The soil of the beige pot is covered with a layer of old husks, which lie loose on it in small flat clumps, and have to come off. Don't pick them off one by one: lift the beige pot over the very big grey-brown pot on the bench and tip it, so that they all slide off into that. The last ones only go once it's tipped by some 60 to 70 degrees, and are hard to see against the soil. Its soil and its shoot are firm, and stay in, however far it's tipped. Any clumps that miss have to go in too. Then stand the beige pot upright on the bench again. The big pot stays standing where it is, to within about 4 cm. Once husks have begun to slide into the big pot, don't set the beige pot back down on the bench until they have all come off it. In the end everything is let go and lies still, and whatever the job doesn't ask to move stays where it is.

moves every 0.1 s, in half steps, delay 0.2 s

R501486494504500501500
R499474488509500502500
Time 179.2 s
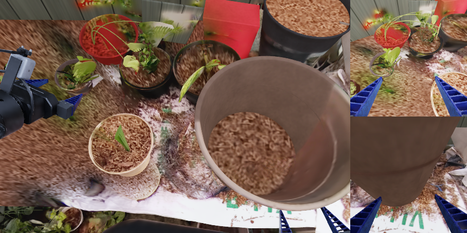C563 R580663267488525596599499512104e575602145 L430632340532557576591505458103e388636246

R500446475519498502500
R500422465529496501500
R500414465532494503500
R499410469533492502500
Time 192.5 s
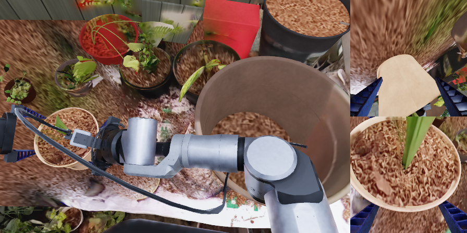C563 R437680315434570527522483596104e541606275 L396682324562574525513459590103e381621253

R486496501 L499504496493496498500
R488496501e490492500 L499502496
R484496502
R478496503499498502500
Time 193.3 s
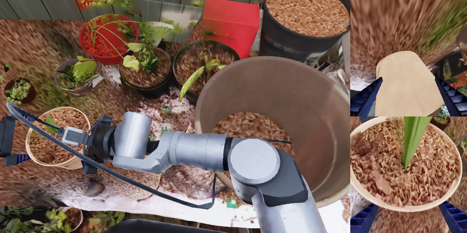C563 R431680316432569525520485597104e535605274 L395684323563574523508465593103e381621254

R482494502 L502500500e494488501
R482492500 L502502500
R482486500499498504500 L507494502500502498500
R484478500499498506500 L512486505501502496500
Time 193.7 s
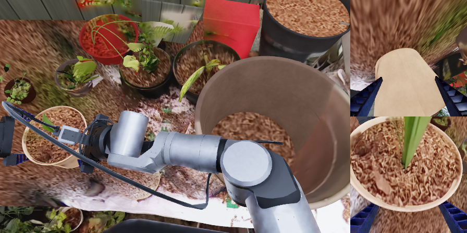C563 R428680317432569525520485597104e532606274 L395684323563574523507465593103e381620253

R487456499502498508500 L524466507503504495500
R489436498502498508500 L535446508502504493500
R514412509502498508500 L558422517504504493500
R536400514500498508500 L579408522502504493500
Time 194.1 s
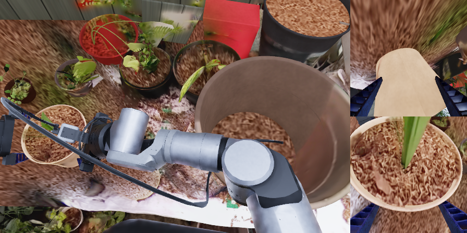C563 R429677318432569524520485597104e534604274 L395681323563574523507466594104e380619253

R546402520502498508500 L590408526505506495500
R547410517502498508500e561452504 L590416524505506495500
R529432509501496506500 L572438516505506495500
R510448506501496506500 L552454512505506495500
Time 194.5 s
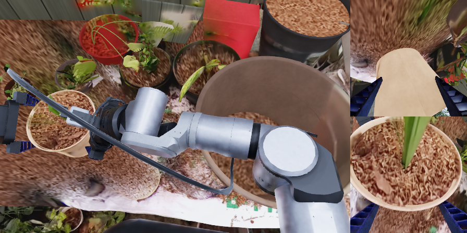C563 R441662322431569524520486597104e545596276 L407666327563575522506466594104e378616250

R491464498502498508500 L536472504503504495500
R480472494502498508500 L525480502503504495500
R476476493502498508500 L520486499502504493500
R476476493502498508500 L518486500502504493500
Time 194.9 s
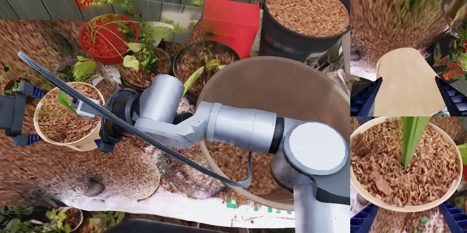C563 R447657324432569524520485597104e551592276 L413661329563575523507465594104e377614251

R476478493502498508500 L518486500502504493500
R476478493502496508500 L520486499502504493500
R476478495502496508500 L520486499502504493500
R476478495500498508500 L520486499502504493500
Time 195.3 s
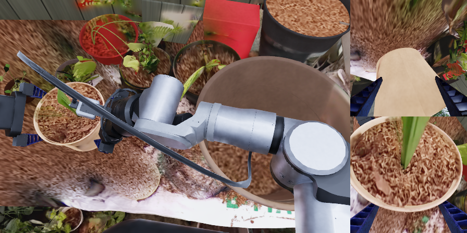C563 R447657324432569524520485597104e551592276 L413661329563574523507465593104e377614251

R476478493500498508500 L520486499502504493500
R485468497502498508500 L532476503502504493500
R494460501502498508500 L543468506502504493500
R521438509502498508500 L567444515502504493500
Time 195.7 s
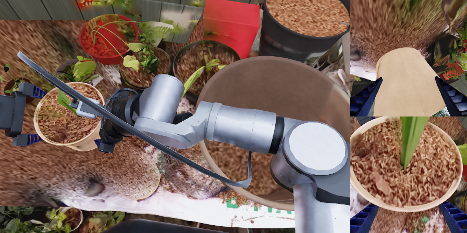C563 R447657324432569524519485597104e552591276 L414661329563574523507465593104e377614251

R541420515502498510500 L589426518502504493500
R554410518504498509500 L600414523507506494500
R557410515502498508500 L606412520507506494500
R557406515502498508500 L605408518507506494500
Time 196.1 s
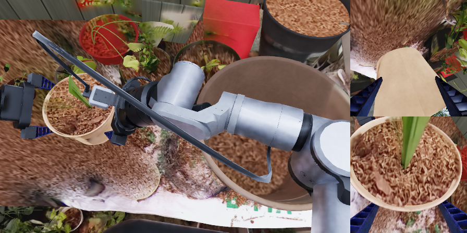C563 R458648327432569524519485597104e560588275 L424652332563574523506466594104e378612254

R556404511502500508500 L605406516507508494500
R556402509504500507500 L604404512507508494500
R553400508504498507500 L603402510507506494500
R553400506506498509500 L602400506507506494500
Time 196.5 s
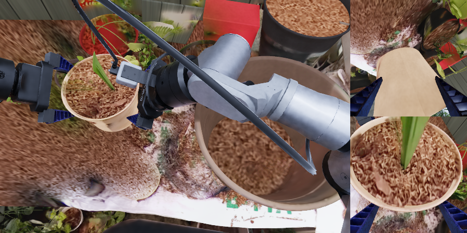C563 R475633331432569525520485597104e572583271 L441637336563574523507465593104e382608262

R552400504506498509500 L602400504507508494500
R552400502506498507500 L601398502509508494500
R554400501506498507500 L603398500509506494500
R553402500506496507500 L604400496509506494500
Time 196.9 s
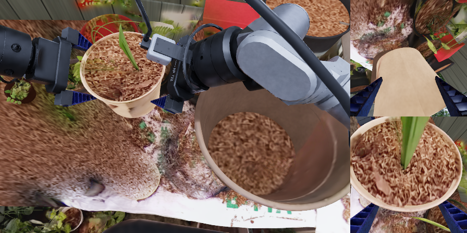C563 R491617333432568527521483596104e581577265 L458621338562574524508463593104e389601272

R553402500508496506500 L604400496509506494500
R551408498508494508500 L601406492511506493500
R549416497510492508500 L600414488511504493500
R530436495508494508500 L581436487509504494500
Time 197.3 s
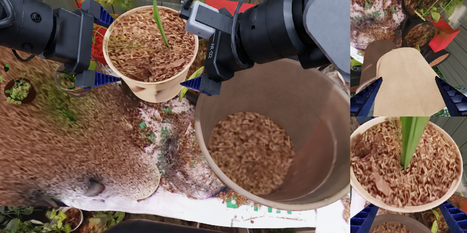C563 R506603334432568529520480596104e585572261 L472606340562574527508460591104e397594280

R511450495506494507500 L563450487506504492500
R501460496504494507500 L553462487506504492500
R499462494506494509500 L551464488506504492500
R499464494506494509500 L553464487507506494500
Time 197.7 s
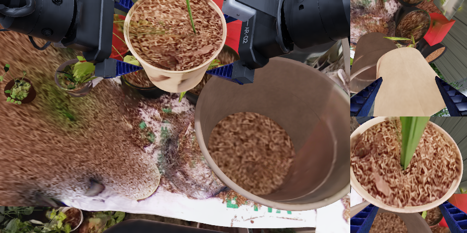C563 R519593335432566530518476595104e588570258 L485596339561573531506456590104e406588285

R501468496506492507500e500482492 L552466485507504494500
R501470494506492507500e500480490 L552468485506504492500
R499470496506492507500 L552468485508504492500
R499472496506492507500 L552470485509504494500
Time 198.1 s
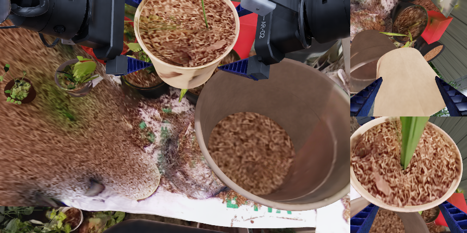C563 R524590335430565531517473595104e589568256 L490593339560572534504454589104e409586287

R501474496506492507500 L552470485509504494500
R501474496508492508500 L554472485509504494500
R501476496508492508500 L554474485509504494500
R501476496508490508500e504490491 L554474485511504493500
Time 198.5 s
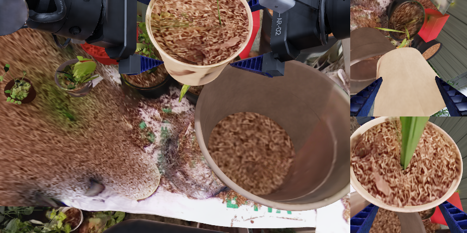C563 R529589336430564531514470594104e590567255 L496591339559571538502451587104e412585288

R501476496508490508500e504490491 L554474483511504493500
R501480496510490506500 L554478483511504495500
R501482498510490508500 L556478484513504495500
R501484498512490507500 L556480484513504495500
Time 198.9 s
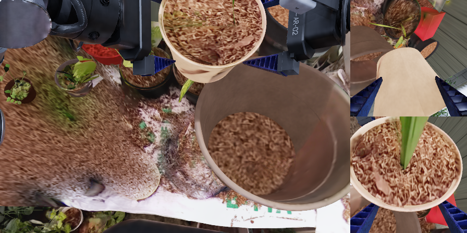C563 R535588337428561532512465593104e592567253 L501590339558569544500447585104e415584289

R499484496513490509500 L554480483515504494500
R497484497513490509500 L554482483516504496500
R498484499513490509500 L552482485516504496500
R498484499514490509500 L553482487518504496500
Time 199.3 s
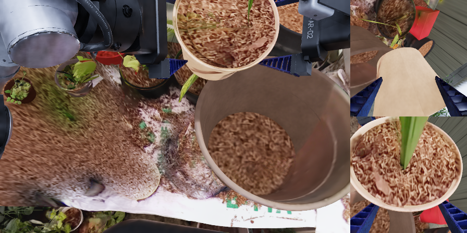C563 R541588338426558534509458590104e595569251 L507590339555566551498440580104e418584290

R498486499517490510500e515502484 L554482485519504495500
R496486499519492510500e516504482 L553484487520506497500
R498490500516492508500 L554484487520506497500
R497490503519490510500 L554484485522506497500
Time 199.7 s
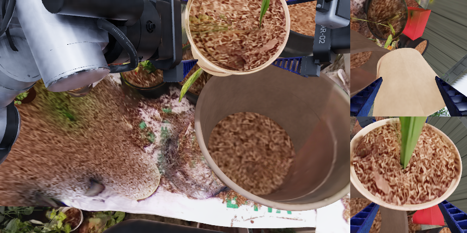C563 R546589340424552538507449586104e598572249 L512590341552561559497432573104e421584290

R497488503521492511500 L554482487524508498500
R497488503523492511500 L554482487524508498500
R496486501523492511500 L554484487524508498500
R495486503525492510500 L553484487529508499500
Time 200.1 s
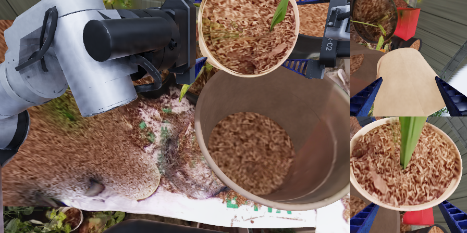C563 R551591342422545543507437578104e602575245 L517591343549553569498422562104e424585291

R493486504528492512500 L552484485529510499500
R485484495517492510500 L543486481518510498500
R485484495518492508500 L542488480518510498500
R487480499527492510500 L544482485529508499500
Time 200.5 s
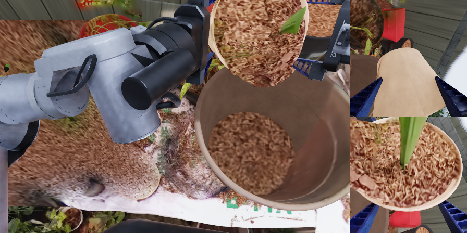C563 R556591345420534549509425566104e605580242 L522590345547542577500412548104e427587292

R485486495521492509500 L543490481522510499500
R484484494523492511500 L540490480525510500500
R485480495529490511500 L541486482531508501500
R482486494521490509500 L538492479521508501500
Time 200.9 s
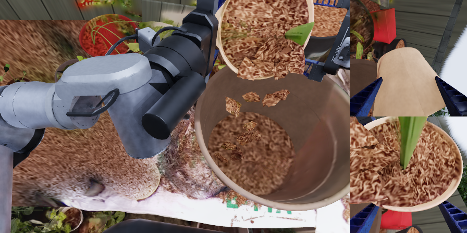C563 R559591347419524554510416553104e607585240 L525589346546530584502406533104e429589292

R480484493523490511500 L536490477523508503500
R482478492535490510500 L535486475533508502500
R479482489537490510500 L532492472535508502500
R478482487535488510500 L530492470534506504500
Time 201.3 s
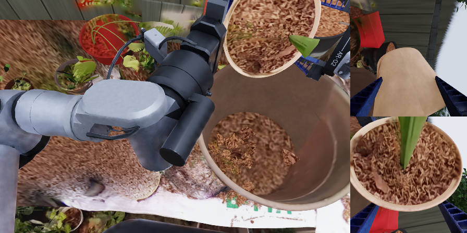C563 R561590348418510556513407535104e608591239 L527588346544514589505401513104e431592293

R476484487521488509500 L528494473521508501500
R475484483516490506500 L526496473515508501500
R475478483520490507500 L526490471519508502500
R473478482522488507500 L524492470519506502500
